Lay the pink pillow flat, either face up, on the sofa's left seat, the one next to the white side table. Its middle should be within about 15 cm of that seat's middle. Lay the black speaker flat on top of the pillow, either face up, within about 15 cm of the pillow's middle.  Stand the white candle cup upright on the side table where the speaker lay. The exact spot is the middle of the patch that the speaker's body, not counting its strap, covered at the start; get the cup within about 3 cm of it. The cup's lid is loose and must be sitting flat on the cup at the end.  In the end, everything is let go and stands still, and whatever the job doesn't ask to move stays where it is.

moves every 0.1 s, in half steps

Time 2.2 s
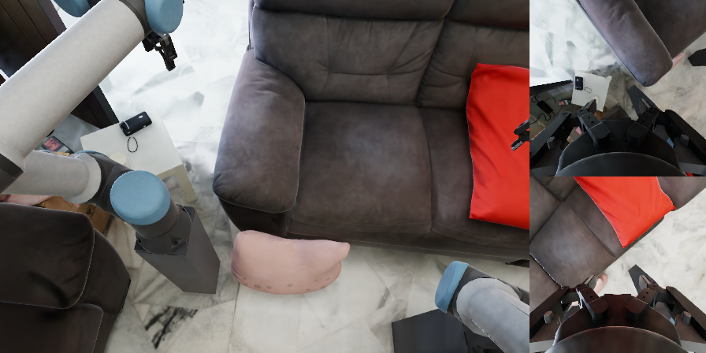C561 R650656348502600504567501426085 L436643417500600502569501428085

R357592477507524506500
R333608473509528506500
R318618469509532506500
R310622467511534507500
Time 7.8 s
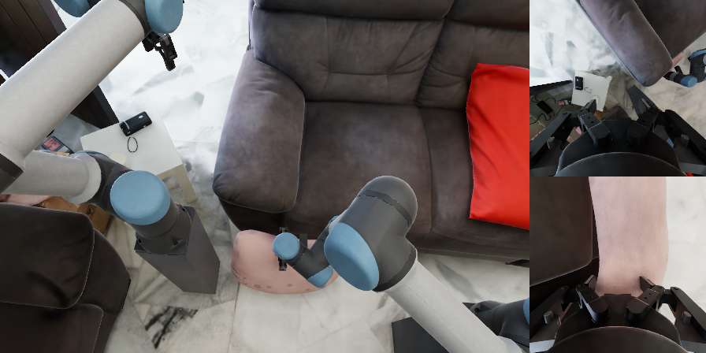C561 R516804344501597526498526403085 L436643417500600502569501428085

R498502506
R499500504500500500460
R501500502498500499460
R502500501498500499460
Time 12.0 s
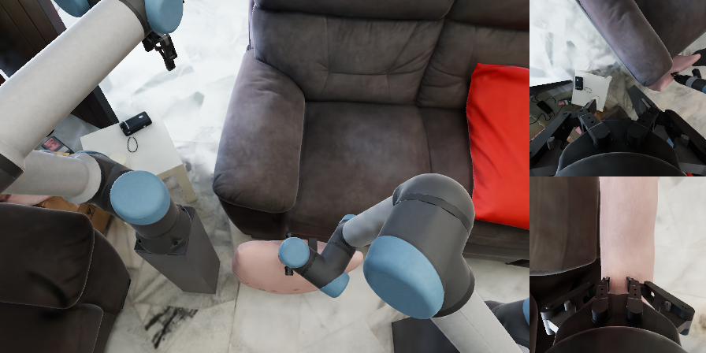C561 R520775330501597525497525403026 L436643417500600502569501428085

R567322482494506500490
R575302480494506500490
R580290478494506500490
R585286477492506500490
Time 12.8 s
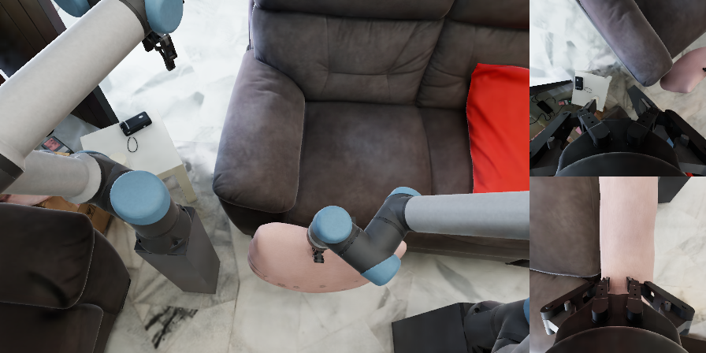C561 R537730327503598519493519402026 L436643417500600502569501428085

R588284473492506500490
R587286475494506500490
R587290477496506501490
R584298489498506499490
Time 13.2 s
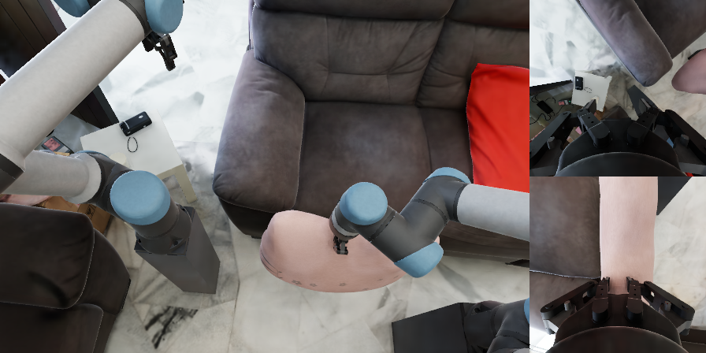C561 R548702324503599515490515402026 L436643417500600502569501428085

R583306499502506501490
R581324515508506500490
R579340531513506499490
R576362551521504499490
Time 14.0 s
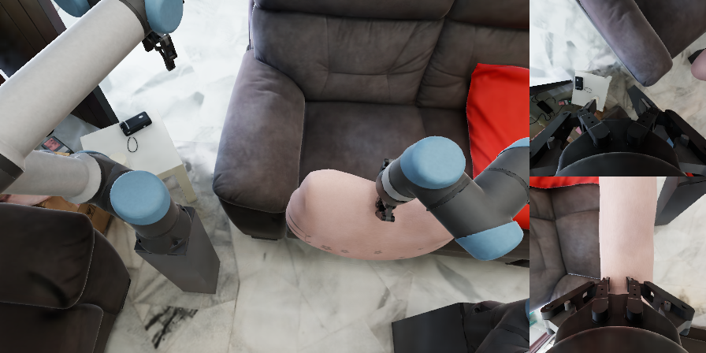C561 R566669336505595529486530405026 L436643417500600502569501428085

R565466654557502494490
R563490670564502494490
R562508682568502493490
R559524685570502493490
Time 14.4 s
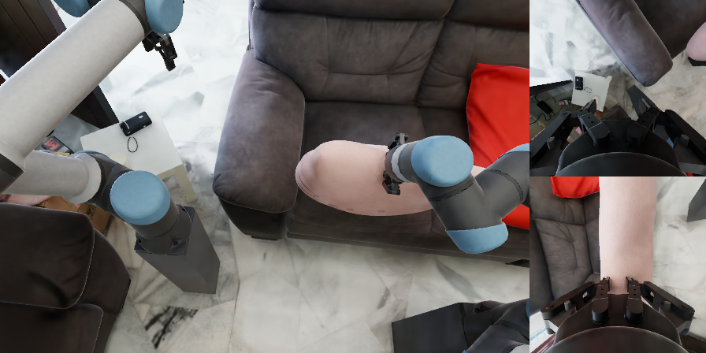C561 R573667356507585552487553416025 L436643417500600502569501428085

R557534686570502492490
R555544676568502493490
R552550665568502493490
R550560648566500492490
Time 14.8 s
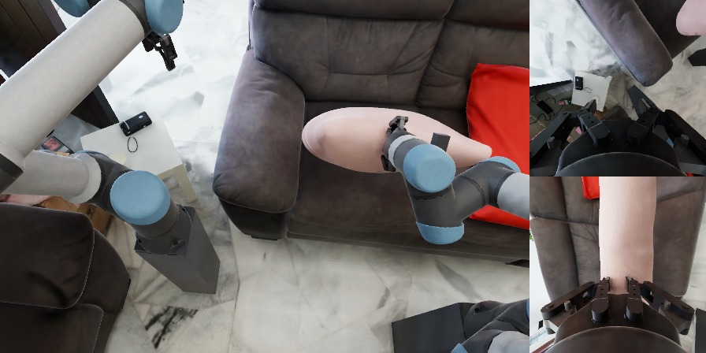C561 R578671376509569572488573432025 L436643417500600502569501428085

R548570634566500492490
R543586611564500492490
R540600593564502492490
R535622565562502493490
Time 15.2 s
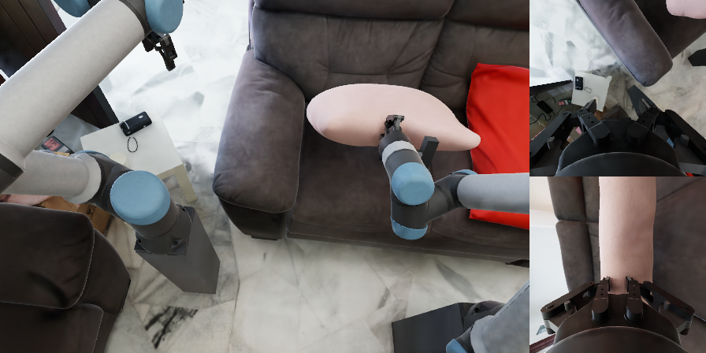C561 R583681394511544589491590457025 L436643417500600502569501428085

R530638543562502493490
R525650521557502494490
R521658506555502496490
R517650492545500495514
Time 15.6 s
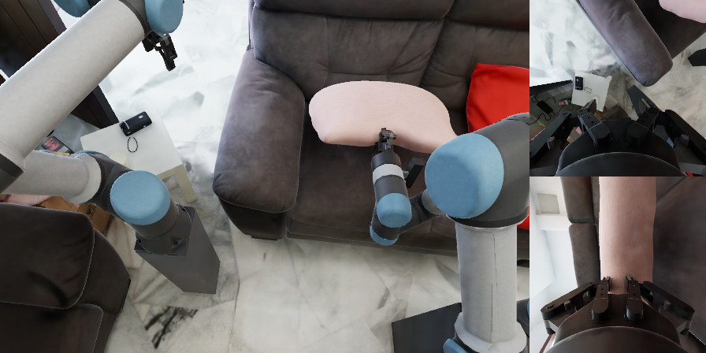C561 R586699399512521597493598480025 L436643417500600502569501428085

R512640485536500497507
R509620475523500498540
R506606469515500500540
R503588466508500500540
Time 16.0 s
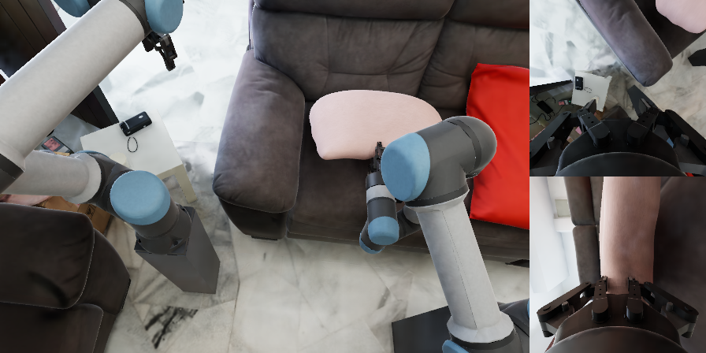C561 R587714397512509599494599492039 L436643417500600502569501428085

R499578463504500499540
R498560467502500501540
R497546472502500501525
R497530481502500501517
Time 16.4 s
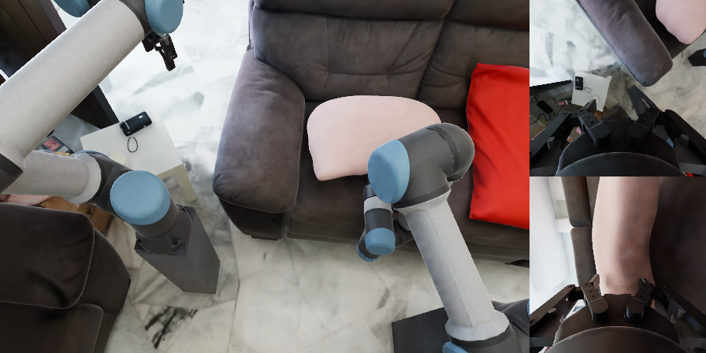C561 R587722393512508599494600493078 L436643417500600502569501428085

R497518487502500501513
R498508491
R498504493
R497502495
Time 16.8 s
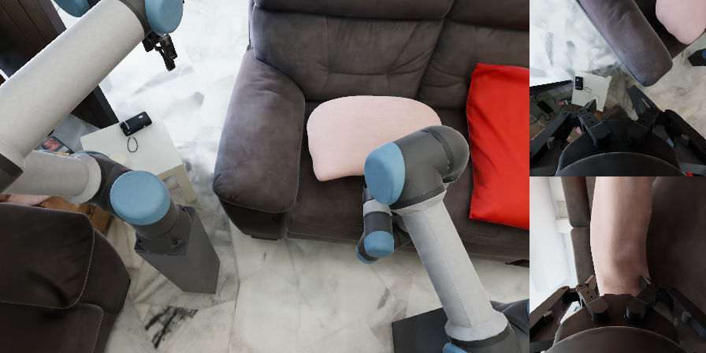C561 R587724392512507599494600493085 L436643417500600502569501428085

R497500497
hold
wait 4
R501498490 L493508504
R499496479 L487516511
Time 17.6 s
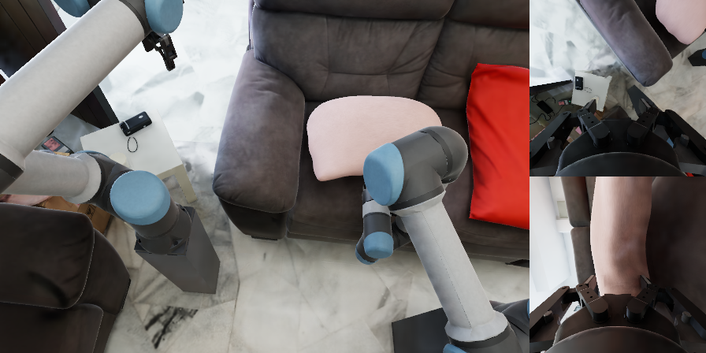C561 R587724392512507599494600494085 L436643417500600502569501428085

R497486456498500499500 L469540525500502500500
R494478434496500499500 L453560537
R494454420485498500500 L428590554500506500500
R496434412477498500500 L409614569500508500500
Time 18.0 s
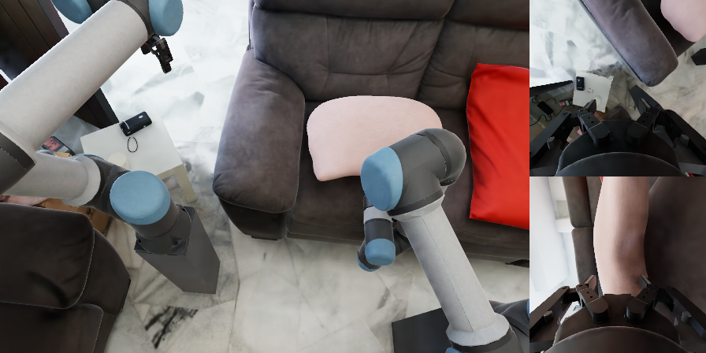C561 R586723386512508599495600492085 L432648420499600502569502427085

R504406420461496500500 L392634581498508499500
R512386431450496501500 L380648588498510499500
R528374447440494501500 L372656593498510499500
R544370458435494502500 L368662594500510500500
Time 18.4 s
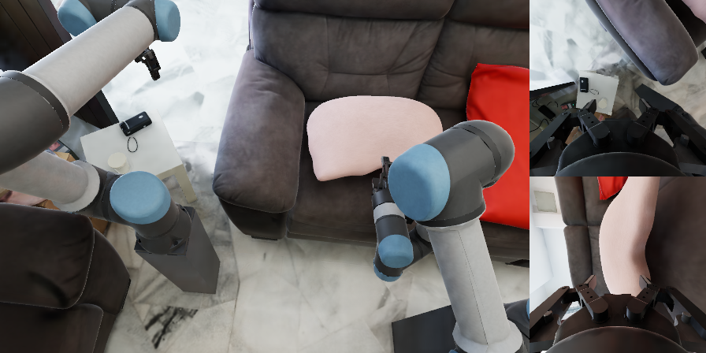C561 R587709378510528596495596473085 L417666431500600501565501424085

R572376463435494502500 L366664595500510500500
R594384467435496504500 L366666595500508500500
R625396466439498505500 L366666595498508499500
R647404466441498505500 L366668595498508499500
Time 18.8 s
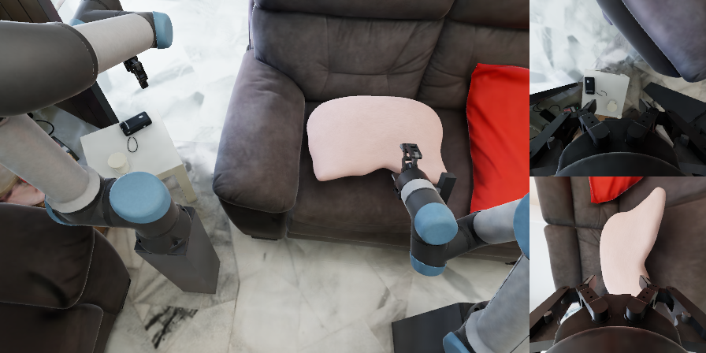C561 R597694375508552585496585448085 L402686443499600500562501422085

R668414465445500506500 L368668594500508500500
R683420465447500507500 L372670595500508500500
R678428468453500506500 L377672592500508500500
R670434468457500505500 L382676589501508498500
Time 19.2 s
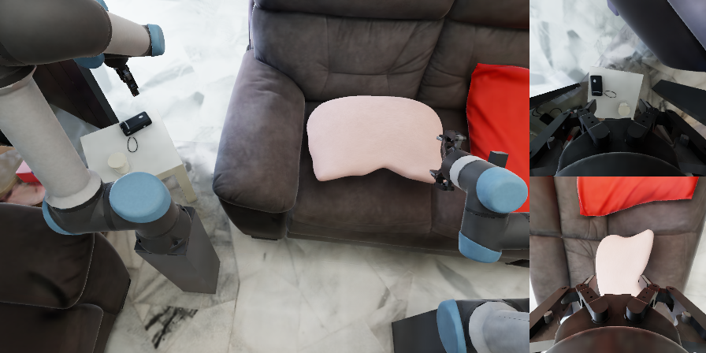C561 R618684372507571571494571430085 L386706454500600500560500420085

R635446473465500505500 L389682583501508498500
R606456480474500504500 L395688578501506498500
R570470485482500504500 L405690570
R541480492491500502500 L413692564
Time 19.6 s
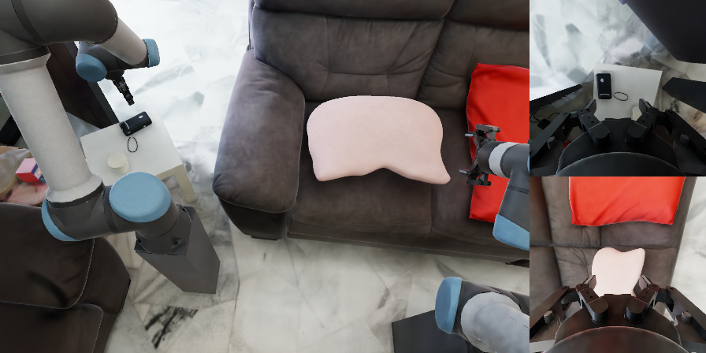C561 R632679370506579561494561421085 L374728463500600499558499418085

R524488496 L426674555
R511492499 L438658546
R506494500 L454626535502502501500
R504494501 L466596526
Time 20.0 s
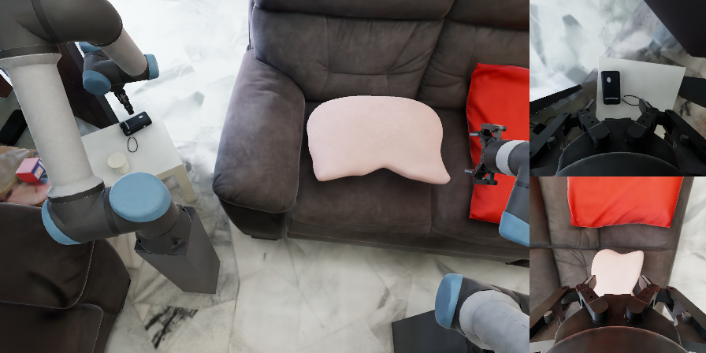C561 R634678369505580560493560421085 L366748469500600499557499418085

R502496501 L479564517
L487538511
L492520508
L494510507
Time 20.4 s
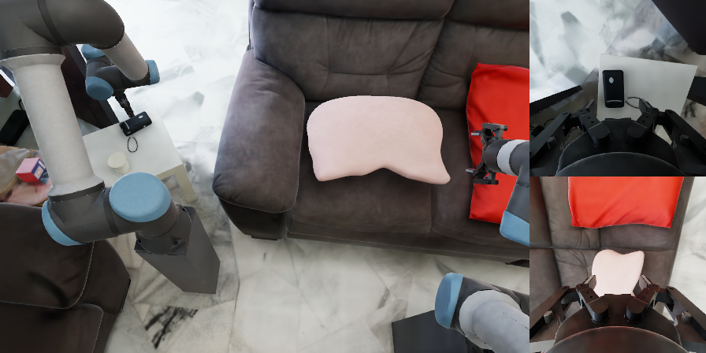C561 R634678369505580560493561421085 L364754470500600500557500418085

L495504505
L497502503
hold
hold
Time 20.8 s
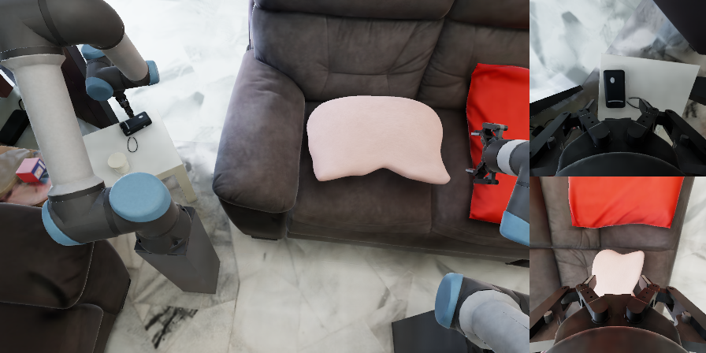C561 R634678369505579561493561421085 L364754471500600500557500418085

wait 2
L500512500
L499526502
L497558505500496500500
L494586507
L494606507
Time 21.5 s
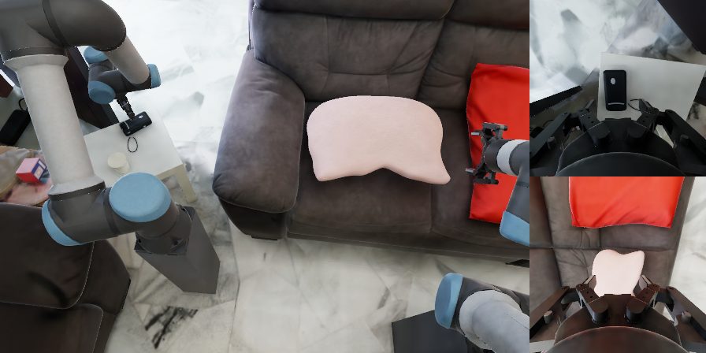C561 R634678369505579561493561421085 L364760471500600500557500418085

L494616507500494500500
L497608505
L497598503
L499576502
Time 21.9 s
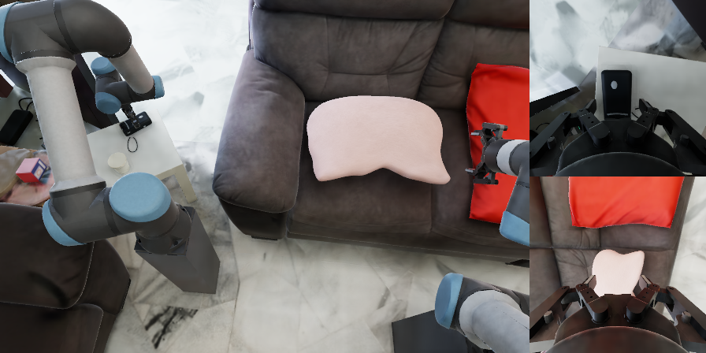C561 R634678369505579561493561421085 L363773472500600500559500419085

L500558500
L501538498
L501522498
L501512498498500499460
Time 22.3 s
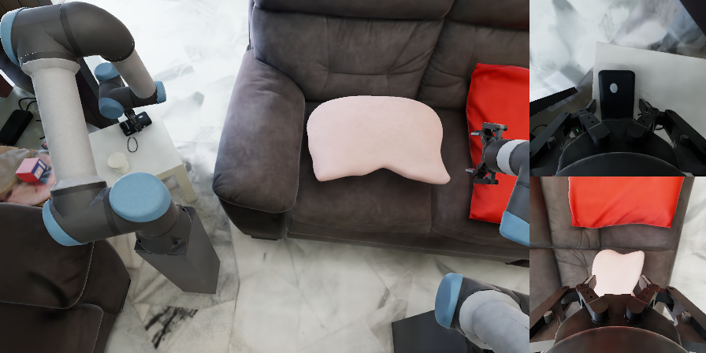C561 R634678369505579561493561421085 L363778472500600500559500419085

L500504500498500499460
L500502500498500499460
hold
L501500498500500500460
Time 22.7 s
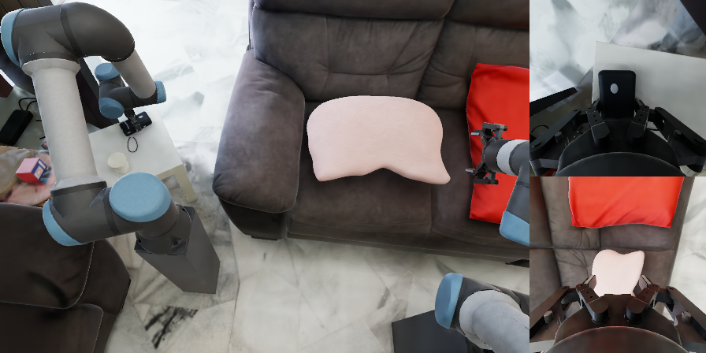C561 R634678369505579561493561421085 L363779472500600500559500419062

L501500498500500500460
L501500498500500500460
L502488499500500500460
L505476497
L509448498
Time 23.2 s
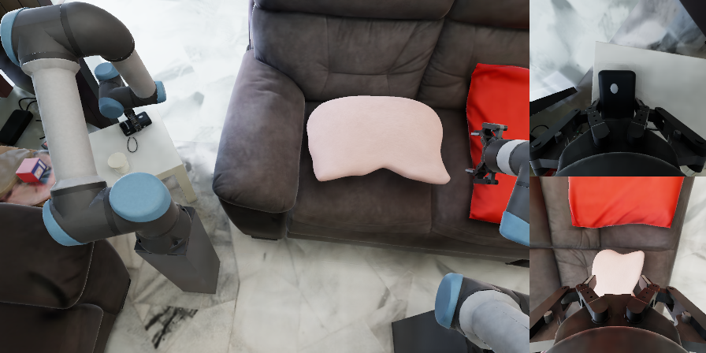C561 R634678369505579560493561421085 L363778472500600500559499419062

L513422499
L515402500
L518390501
L516400500
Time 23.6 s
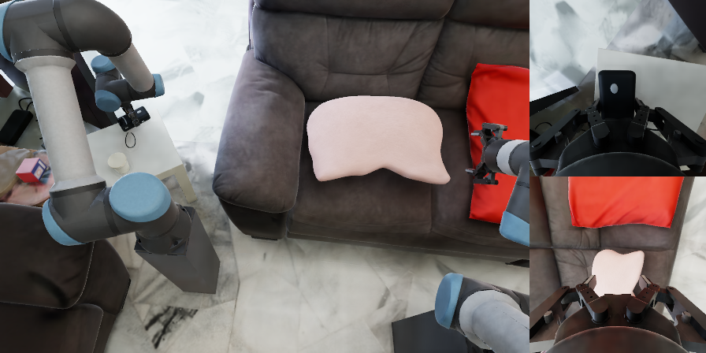C561 R634678369505579560493561421085 L364770472500600499559499419062

L514412502
L510438501
L508458502
L506474502
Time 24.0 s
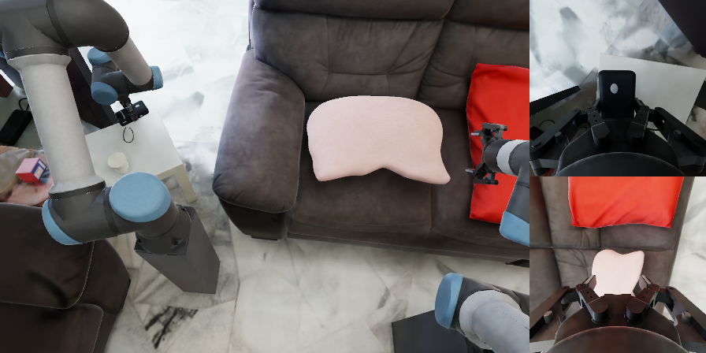C561 R634678369505579560493561421085 L365760472500600499559499419062

L504484501
L503490503
L503492503
L503494503
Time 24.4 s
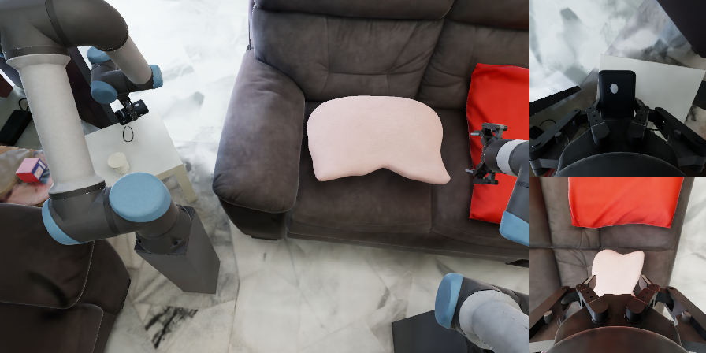C561 R634678369505579560493561421085 L366759472500600500559499419062

L502494501
L502498501
hold
hold
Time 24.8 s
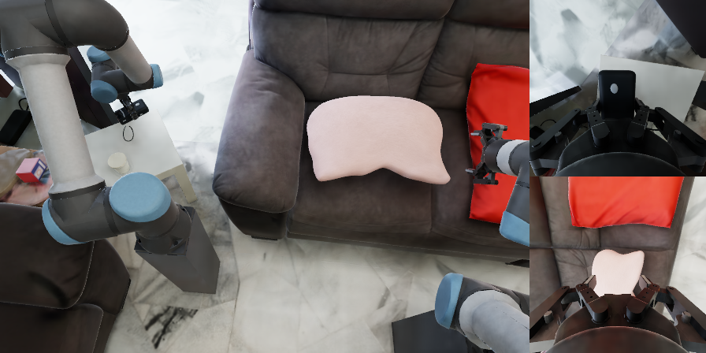C561 R634678369505579560493561421085 L366758472500600500559500419062

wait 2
L511494499
L522486495
L551468488
L575450482
L612426476
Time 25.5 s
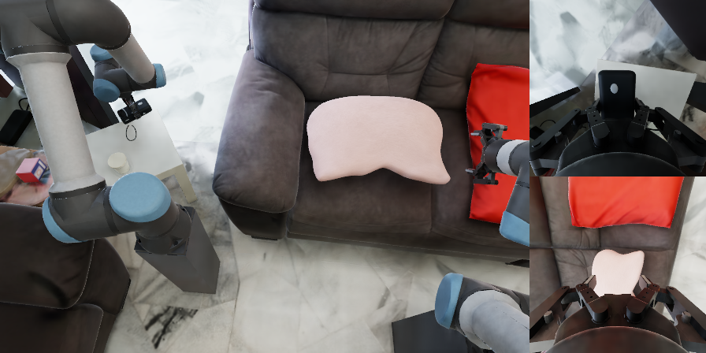C561 R634678369505579560493561421085 L371755471500600500559499419062

L639406468
L662392464
L676384459
L683380455
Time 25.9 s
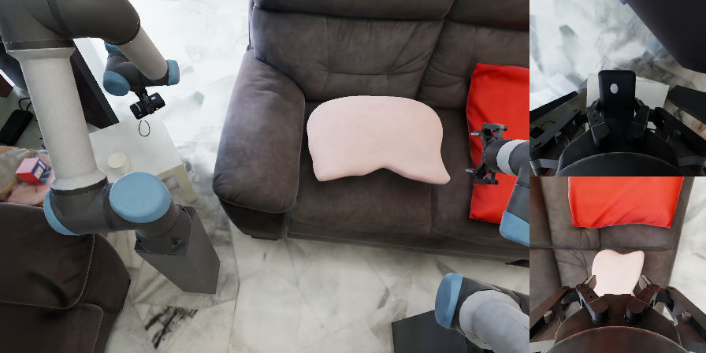C561 R634678369505579560493561421085 L390743467500600500559500419062

L686378454
L688378452
L688380452
L690384453
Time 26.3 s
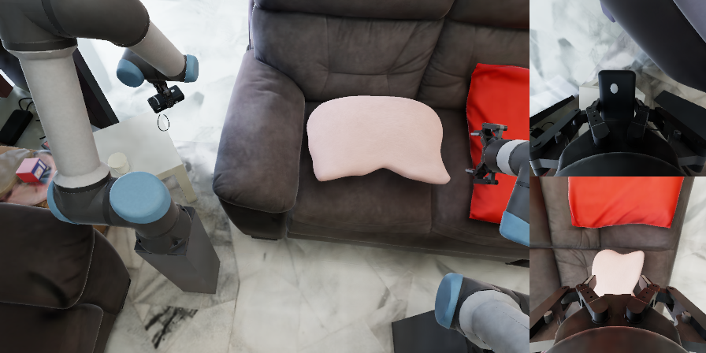C561 R634678369505579560493561421085 L413728462500600500559500419062

L693388451
L695394452
L697400450
L699408449
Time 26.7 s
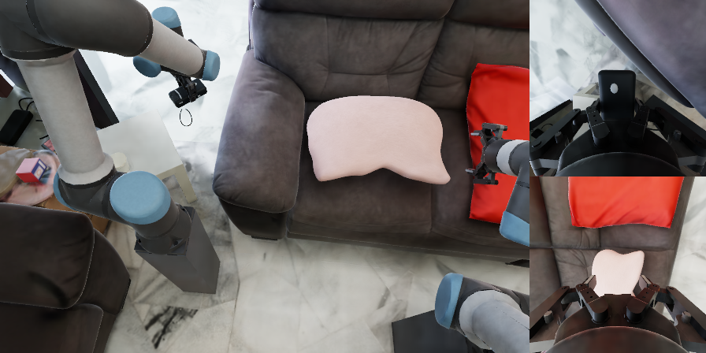C561 R634678369505579560493561421085 L436715456500600500559500419062

L701414449
L704420448
L706426448
L710432449
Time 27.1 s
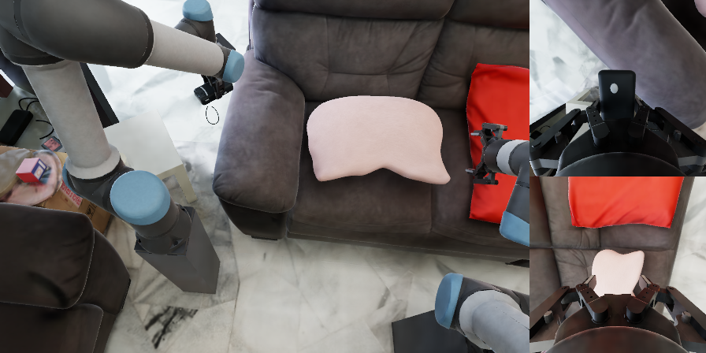C561 R634678369505579560493561421085 L461706450500600500559500419062

L712438450
L715444451
L718450450
L720456450
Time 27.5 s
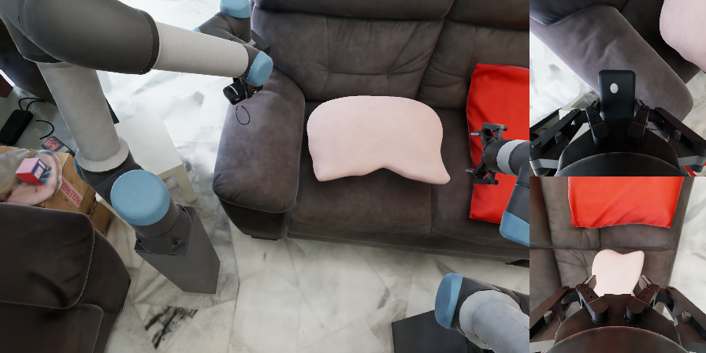C561 R634678369505579560493561421085 L486699444500600500559500419062

L722460449
L724466449
L727470448
L725472447
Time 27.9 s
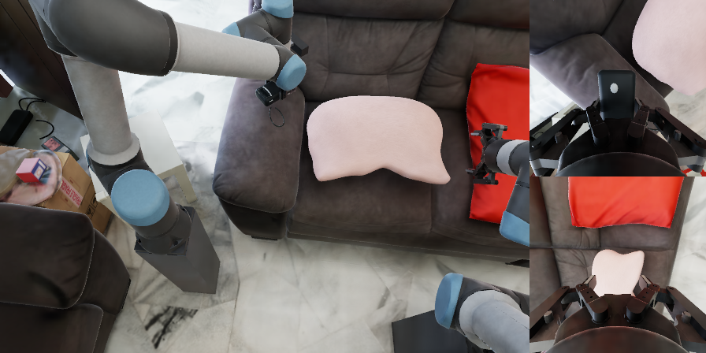C561 R634678369505579560493561421085 L513694438500600500559500419062

L722474449
L716476449
L711478452
L707484453
